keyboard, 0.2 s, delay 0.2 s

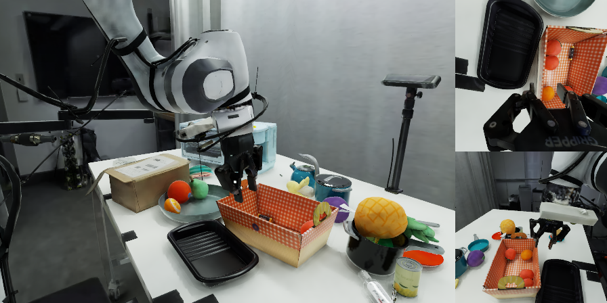R 35 257 609, 14 98 16, 66 -21 72, 49. Camera 421, -1 25 97, 100 2 0

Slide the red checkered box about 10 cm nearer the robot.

> d1 x1
